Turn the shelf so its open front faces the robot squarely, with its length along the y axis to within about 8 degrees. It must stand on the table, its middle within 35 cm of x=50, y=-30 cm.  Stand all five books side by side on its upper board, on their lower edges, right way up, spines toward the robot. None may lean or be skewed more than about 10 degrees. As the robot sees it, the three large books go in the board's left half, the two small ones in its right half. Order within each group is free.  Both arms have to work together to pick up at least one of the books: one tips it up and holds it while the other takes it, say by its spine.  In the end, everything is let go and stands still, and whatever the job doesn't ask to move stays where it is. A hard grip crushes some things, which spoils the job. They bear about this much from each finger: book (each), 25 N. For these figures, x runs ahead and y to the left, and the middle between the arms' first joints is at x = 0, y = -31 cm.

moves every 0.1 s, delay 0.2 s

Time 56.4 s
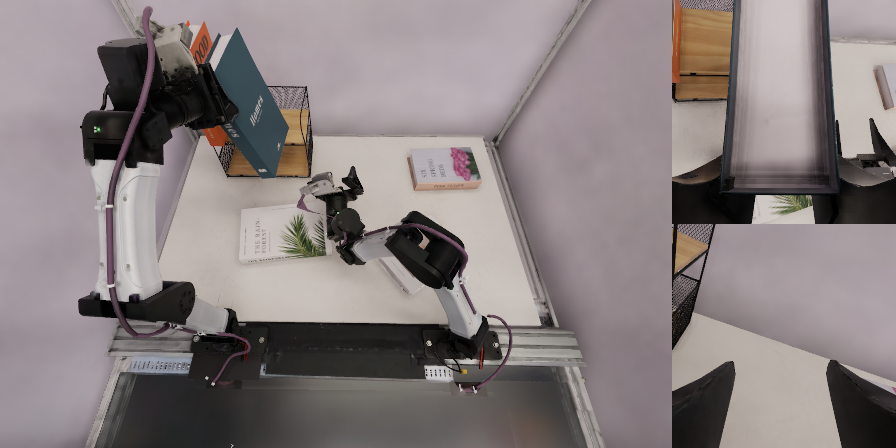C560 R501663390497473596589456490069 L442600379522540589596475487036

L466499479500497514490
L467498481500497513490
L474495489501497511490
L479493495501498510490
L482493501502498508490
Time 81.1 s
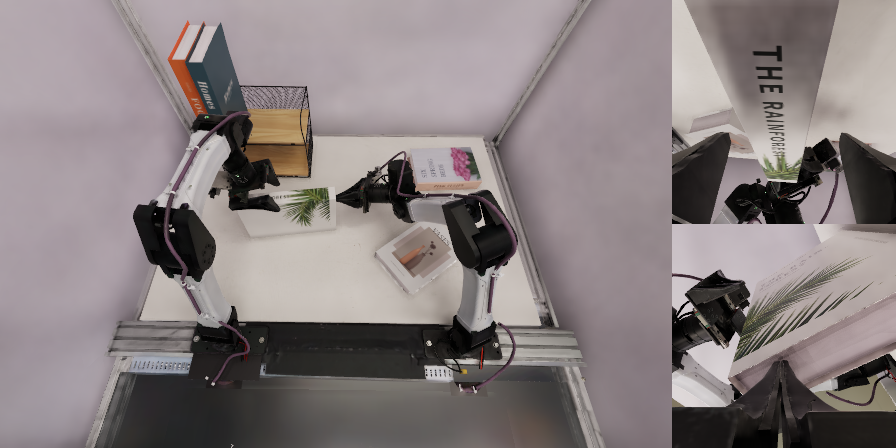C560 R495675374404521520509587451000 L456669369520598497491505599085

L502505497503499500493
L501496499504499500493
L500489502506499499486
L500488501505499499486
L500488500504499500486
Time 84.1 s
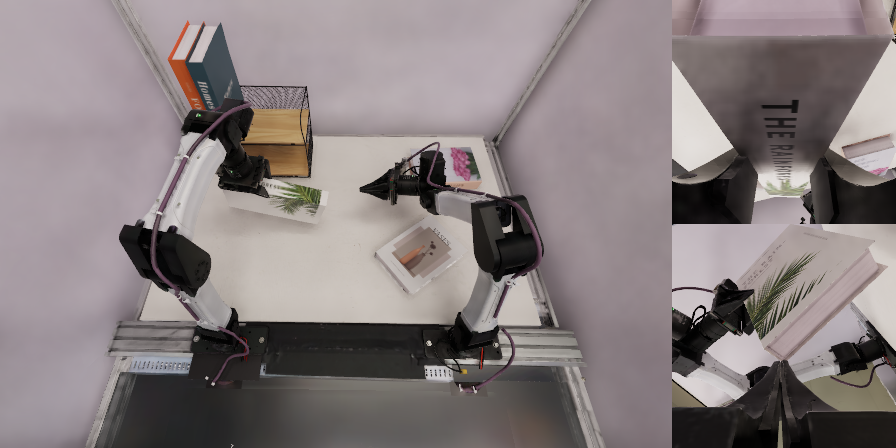C560 R515668377405519523507588453000 L451656369500598522519479596037

R499507495 L483475502519522519490
R498504498 L482474502519522519490
R498503499 L483473503519521519490
R499502499 L483472503519521519490
R499502499 L483470505519520520490
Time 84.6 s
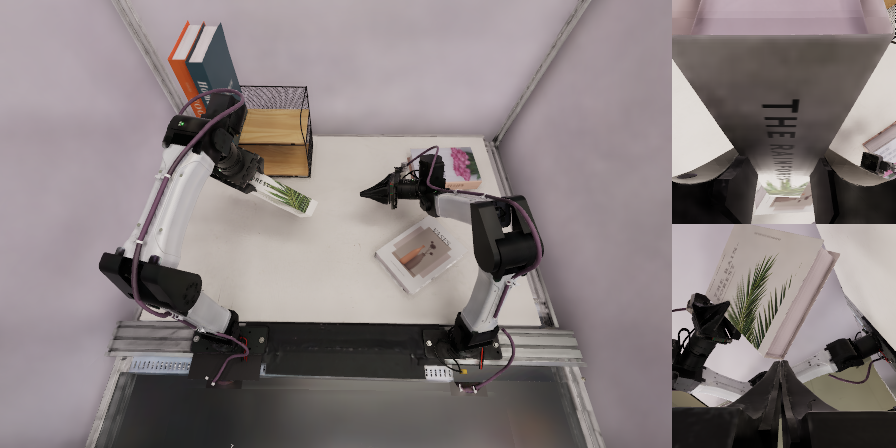C560 R515671375404521521508587451000 L447646368491590543545465582037

R499502499 L484470506520519521490
R499502500 L484470507520519521490
R499502500 L485469508520518521490
L486466509521518521490
L488465510521518521490
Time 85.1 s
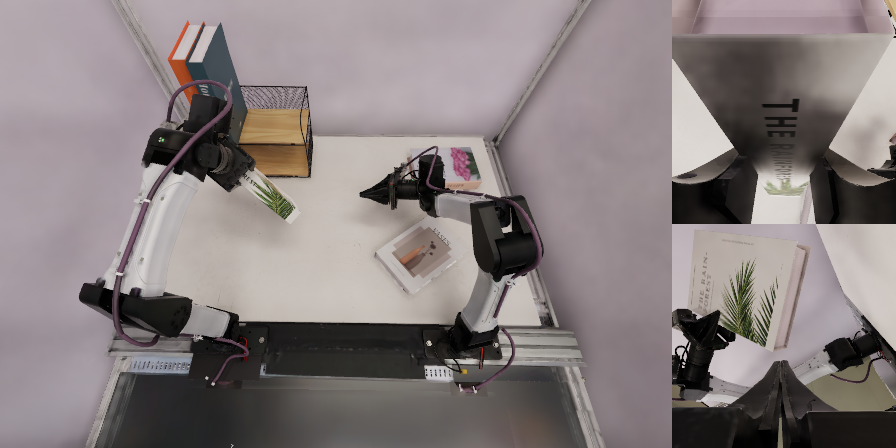C560 R515671375404521521508587451000 L442637366487578561569463562037

L490465510522519521490
L492465510522519520490
L494464511523520519490
L495463512523520519490
L496463512524521519490
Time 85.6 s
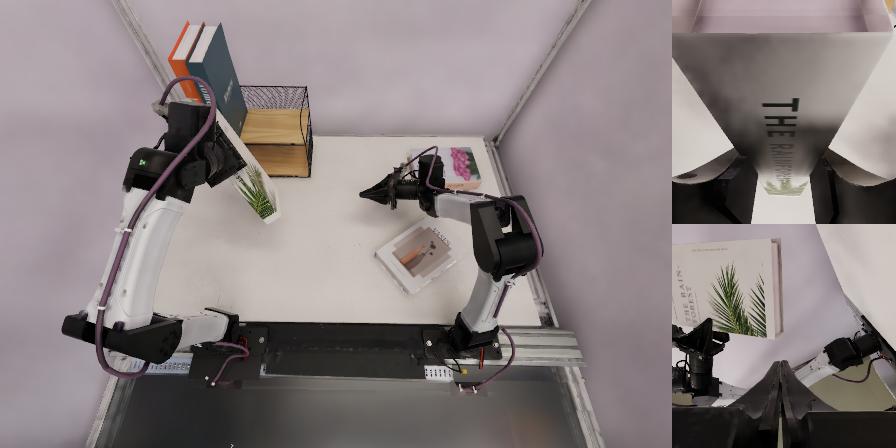C560 R515671375404521520508587451000 L439628366488562578587470538037

L496465513523520518490
L494466513523519518490
L494465515523518517490
L495465516523517517490
L498469515519513513490
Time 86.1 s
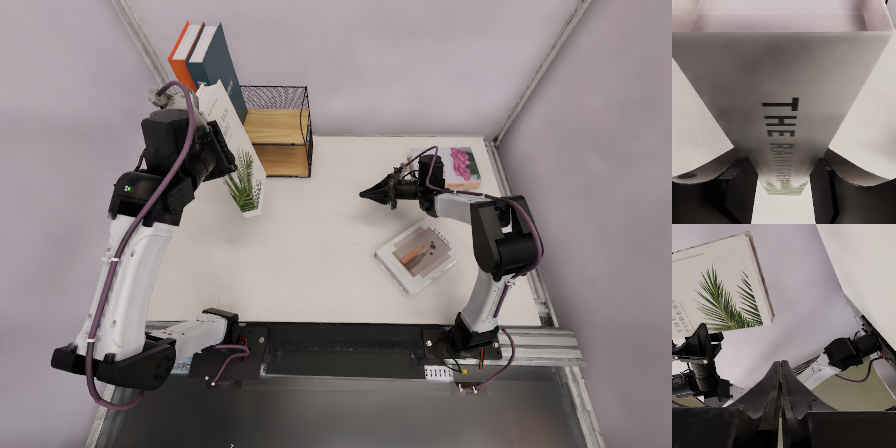C560 R515671375404521520508587451000 L436620366495545589598483514037

L500471516517510510490
L500474517515507507490
L499477518514505506490
L498479518512504505490
L498481518511504505490
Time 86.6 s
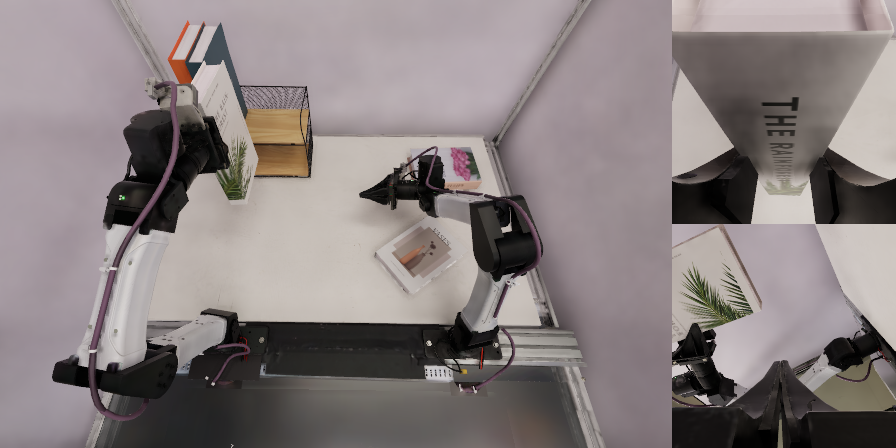C560 R515671375404521520508587451000 L434615369501533594600494501037

L498482518511504504490
L498482519511504504490
L500482516511503503490
L501484514510503503490
L501486512509503502490
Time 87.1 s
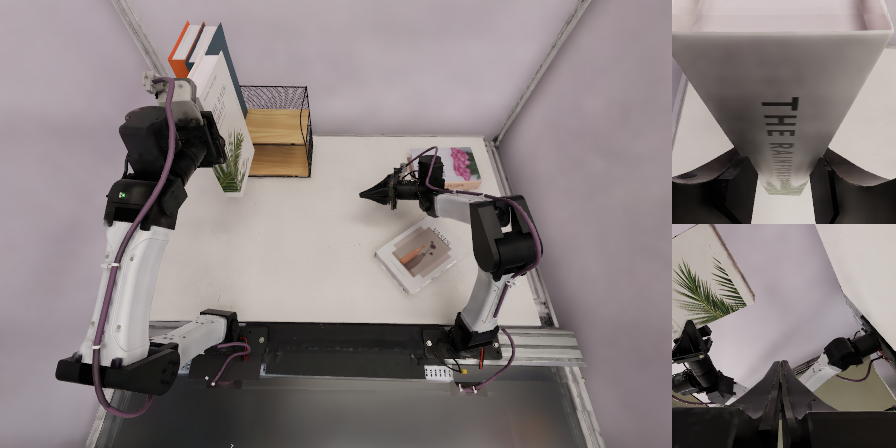C560 R515671375404521520508587451000 L433613371501529596600497499037

L501487511508502502490
L501488510507502502490
L500489510507502502490
L500490509507502501490
L500490507506501500490
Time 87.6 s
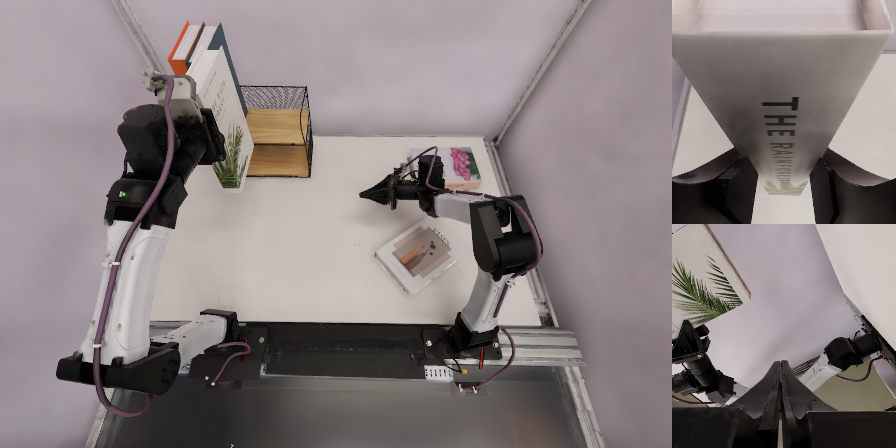C560 R515671375404521520508587451000 L433611373502526596600499498037

L501491505505501500490
L501491503504500500490
L501494501
L501498500
hold
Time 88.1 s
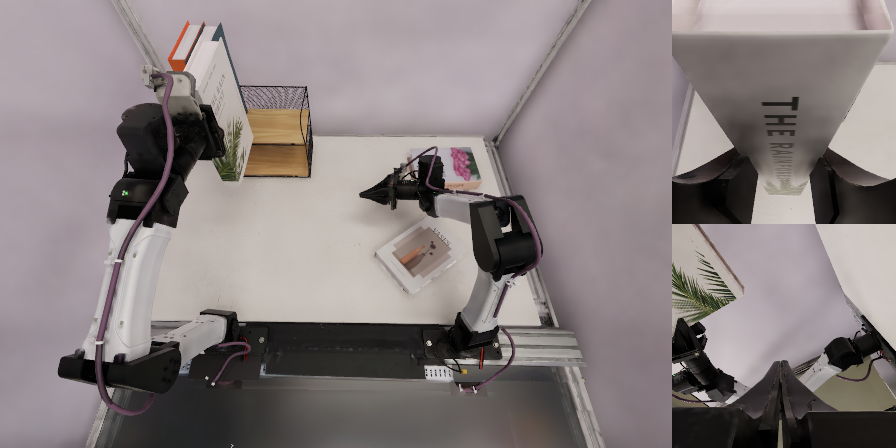C560 R515671375404521520508587451000 L433609375503521598600500497037

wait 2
L500497511501500500490
L500492524504499500490
L501492537504500500490
L502489544505500499490
L501487545507500499490
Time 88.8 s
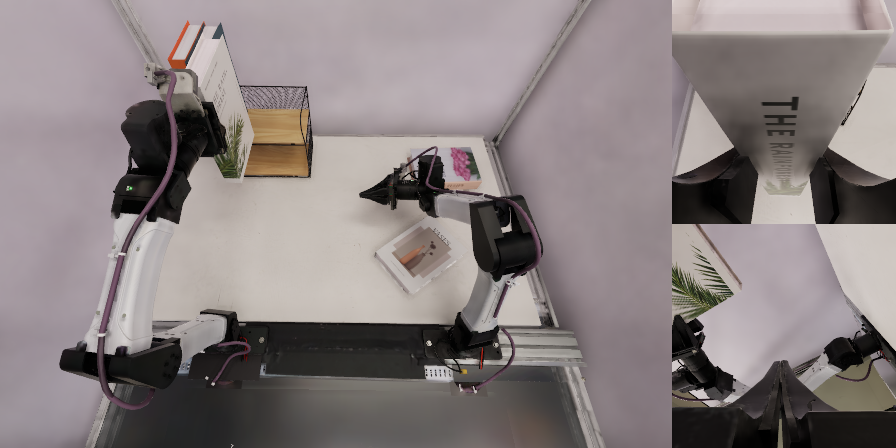C560 R515671375404521520508587451000 L434611379503522598600500497037

L499487544508500499490
L498485529508500499490
L498491527508500499490
L499497526507501499490
L499495521507501499490
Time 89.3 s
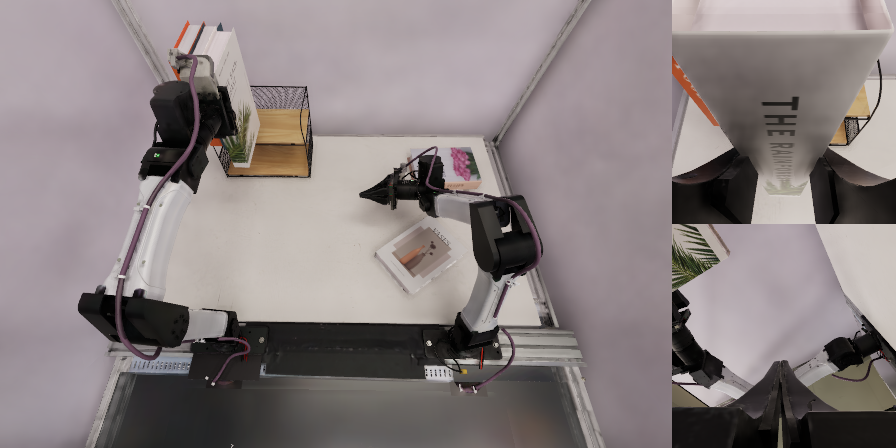C560 R515671375404521520508587451000 L435615395503522597600500497037

L497506527504501500490
L495513529
L495511524
L494513523500501500490
L494510519
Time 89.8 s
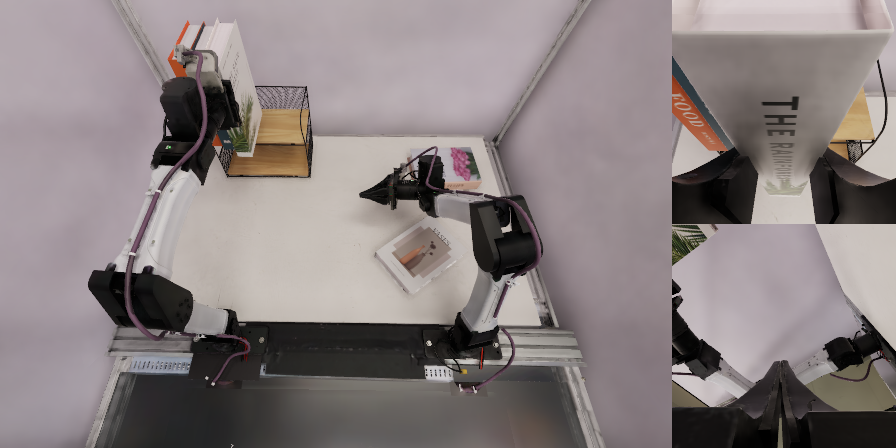C560 R515671375404521520508587451000 L435617405503518598600500497037

L494506516
L493504515501500500490
L494502513
L494500511
L494497510
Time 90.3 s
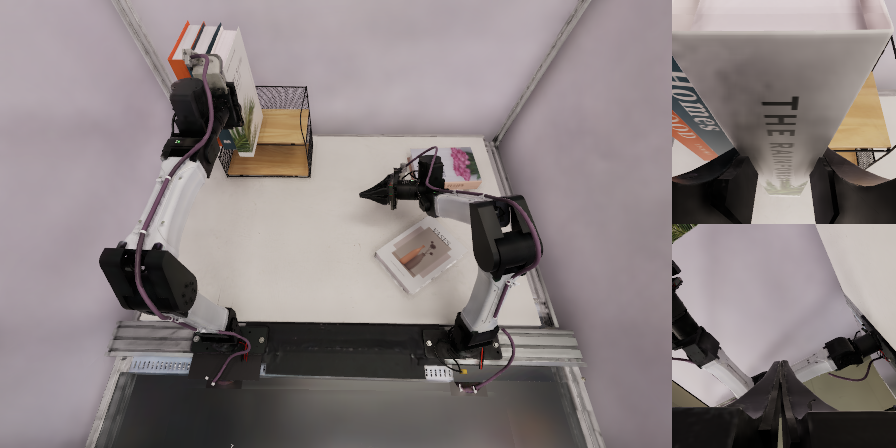C560 R515671375404521520508587451000 L433624412503520598600500497037

L494494508
L496496505502500500490
L496499503
L497501501500500500490
L497502500
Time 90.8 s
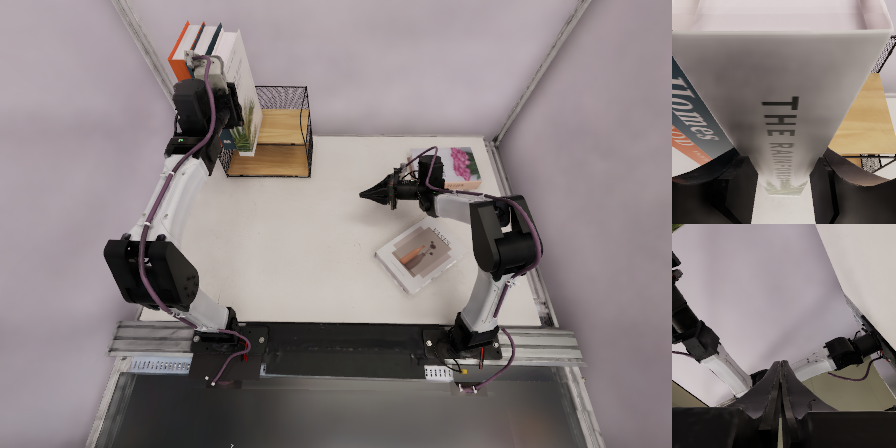C560 R515671375404521520508587451000 L432626415503520598600500497037

L496503500
L497503500
L497503500
L496503500
L496503500
L497502500
L498502500
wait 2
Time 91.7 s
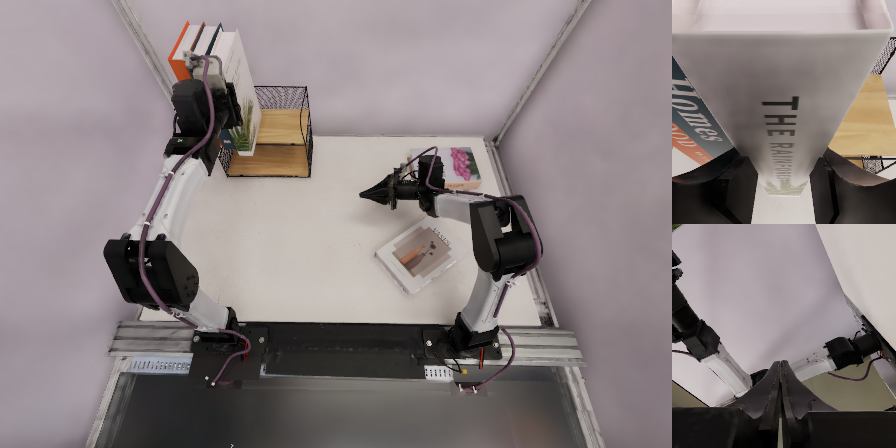C560 R515671375404521520508587451000 L431626415502520598600500498037

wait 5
L500502500499500500529
L500502500499500500529
L501502500499500500523
hold
hold
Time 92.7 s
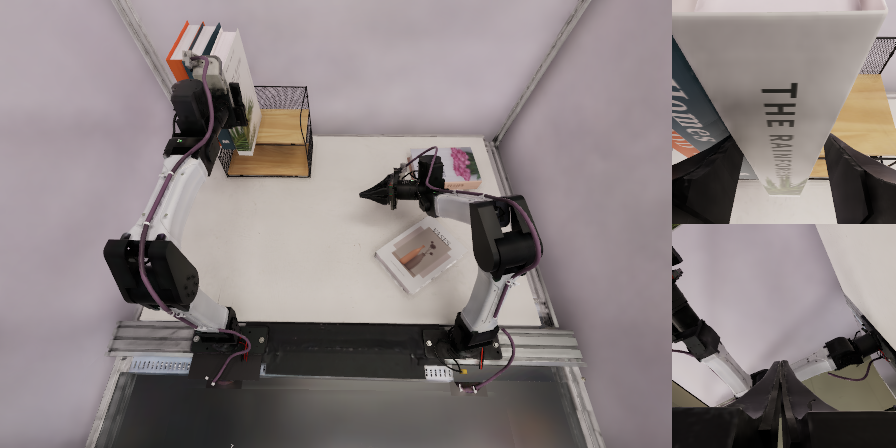C560 R515671375404521520508587451000 L431626415503520598600500497063

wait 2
L499503488
L499504475498500500500
L499503464
L499492456
L499481466504500500500
L500482478504500500500
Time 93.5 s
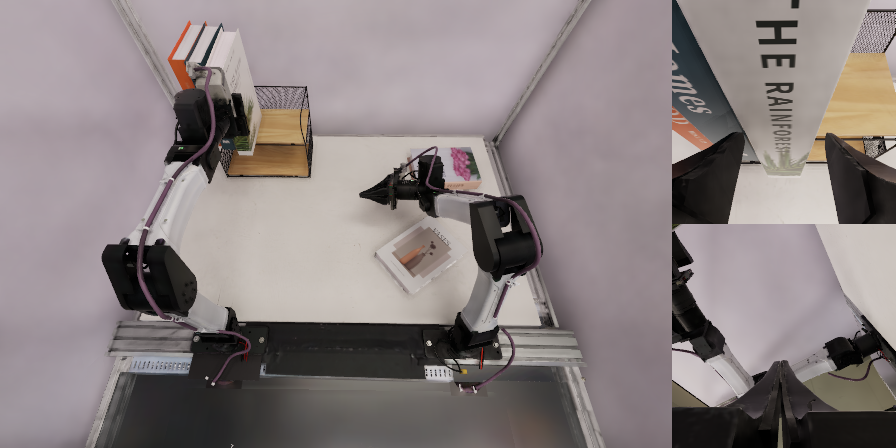C560 R515671375404521520508587451000 L431632410503525597600500497064

L505488492510497500500
L510495499516495499500
R505505500496502498500 L518506498518496499500
R510511499492503495500 L523504496519498499500
R513513499490504494500 L519495495518498498500
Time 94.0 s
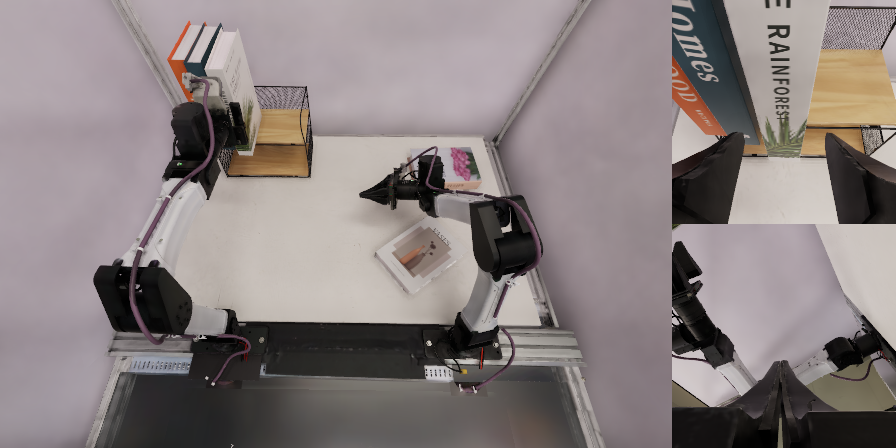C560 R515671375404521520508587451000 L432633404501519598600500498064

R519514498487506492500 L512488502513500498500
R527512501486508491500 L508485508508501499500
R533509502486509490500 L505484515505501499500
R535504502486509490500 L504489520503501499500
R534498501488509490500 L503488524503501499500
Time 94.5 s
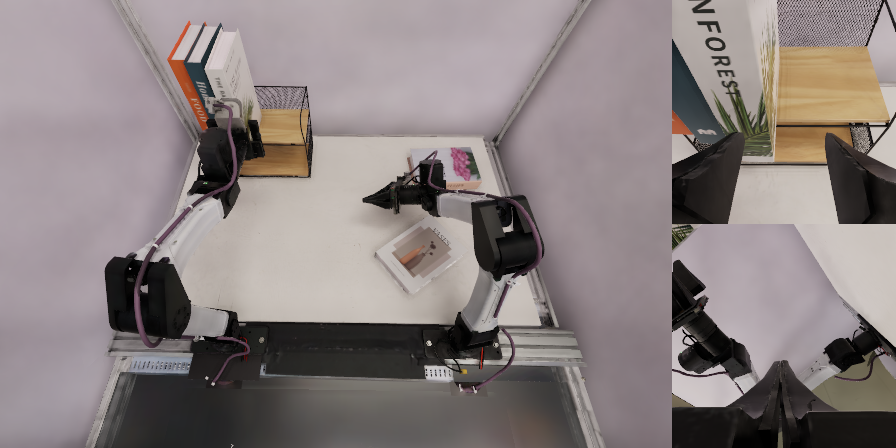C560 R519678374407530521512578438000 L439640404503511599600500497064

R533496499488508490500 L502485523504501499500
R533497498487508490500 L501481523505500499500
R533498498486508490500 L500481524505500499500
R532499497486508490500 L500481518505500499500
R532499496485507490500 L500482511505500499500
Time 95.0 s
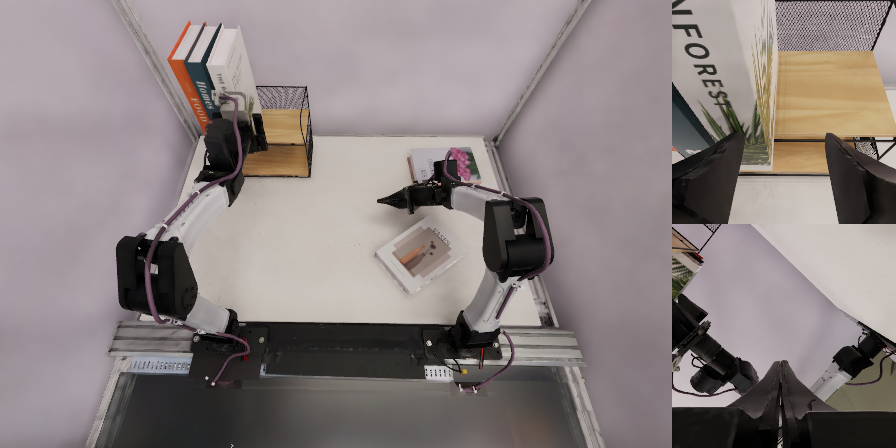C560 R530681376414544524512564424000 L440642412502513599600501498064

R531499495485507490500 L499483493504500498500
R532498496485507490500 L498484481503499498500
R530500494484507491500 L504490468502500496500
R529503493484506492500 L510495457500501494500
R525504492485505493500 L515497458499501493500
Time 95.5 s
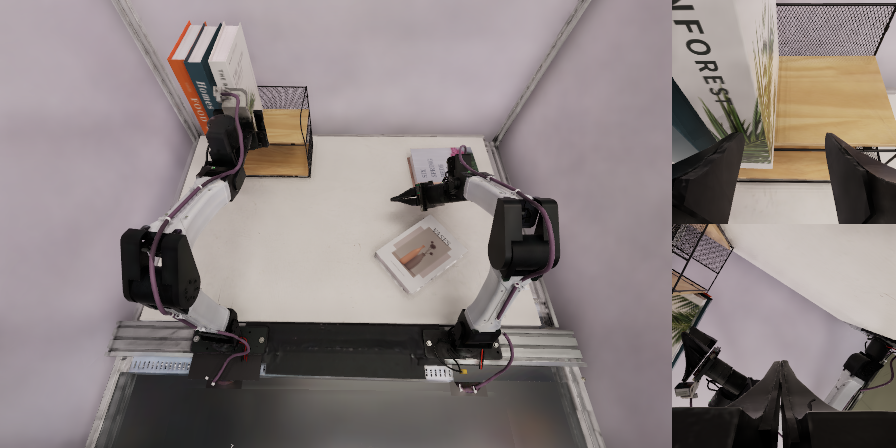C560 R540682377422557524510551414000 L440643414502514599600501498064

R523506492486505494500 L521501461498502490493
R523507492486505494500 L524508463496501489493
R524508492485506494500 L526516461494501487488
R519505493488504495500 L519511470495500489493
R520505493488505495500 L520509471496500489486
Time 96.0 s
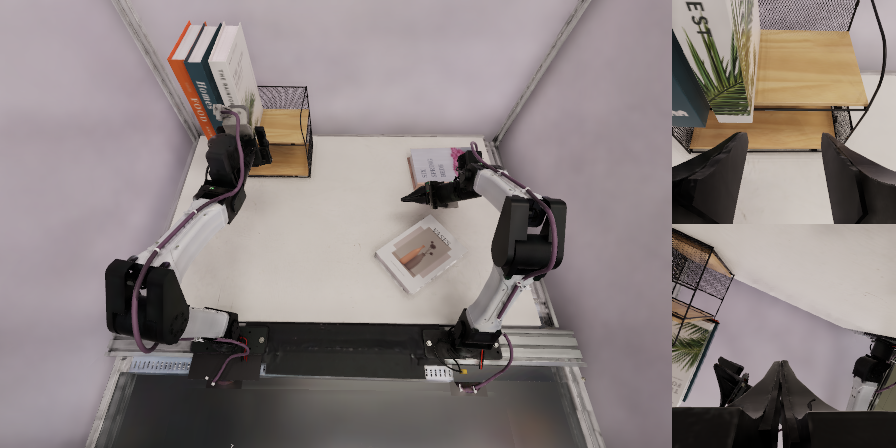C560 R548683377428566522508539408000 L446645400506516599600494494057

R521506492488505495500 L522508471497500488489
R524506492487507495500 L527513466496501487491
R520505493489505496500 L521508473497501489500
R520505492489506496500 L520506474498501488489
R521505492488506496500 L521507474498500488493
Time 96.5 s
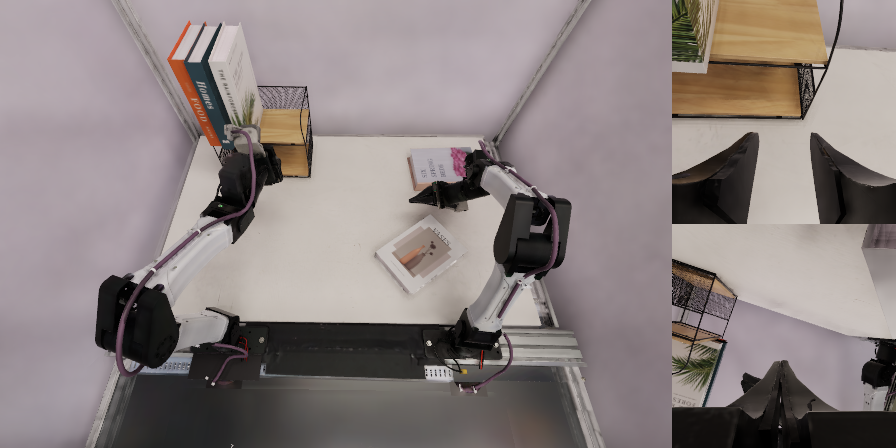C560 R555685376434572520504530405000 L456651389513521597598484491042

R524506491487507495500 L528511468497501487492
R526506492485508495500 L534510467498503486487
R525506491485508495500 L531508468498502485493
R524506490484508495500 L529509469498502485491
R518504489486506497500 L519502479499500488500
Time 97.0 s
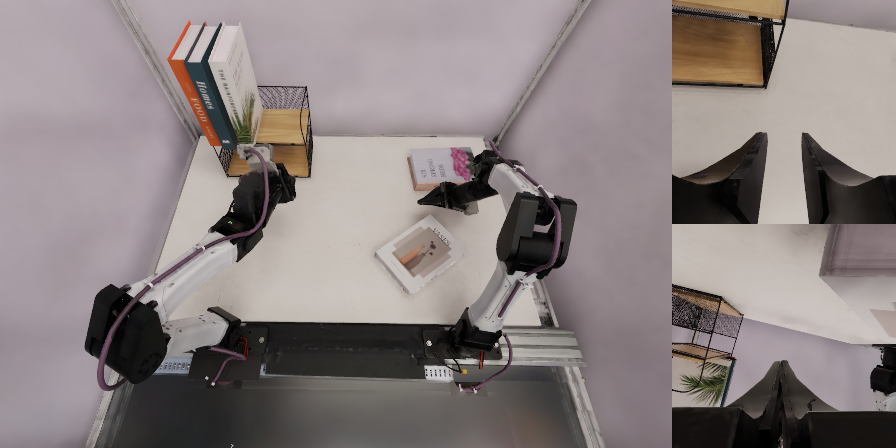C560 R562687376439577518500523403000 L467657378520524595595473486025

R517503489485506497500 L520501479500500488486
R517503489484506497500 L521501479499500487489
R519502489483506496500 L527507473498501486492
R516502489485505497500 L522503478499501488500
R516501487485505498500 L521503479499500487495
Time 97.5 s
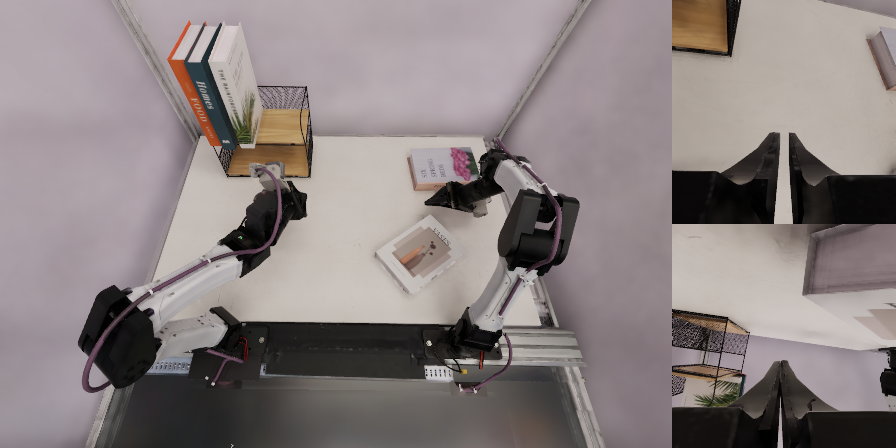C560 R567688376445582514496514401000 L477662368528526592592464483010

R515501486484504498500 L522503478499500486495
R516501487482505497500 L526506474498501485495
R514500487484504498500 L522504479498501488500
R513500485483504498500 L521504481497501487500
R513499483482504498500 L523506480496501487500
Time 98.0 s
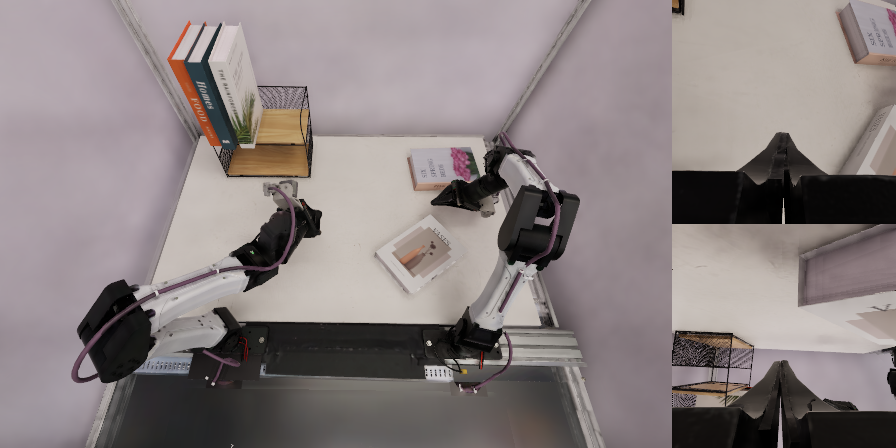C560 R573689377449586508493504400000 L488668358536527589586454479000

R515499484481504498500 L528513474495502486500
R513499484483504498500 L524513478495501489500
R513499483483504499500 L523512479495501489500
R512499483483503499500 L523511479495501489500
R513498485483503498500 L527514475494502488500
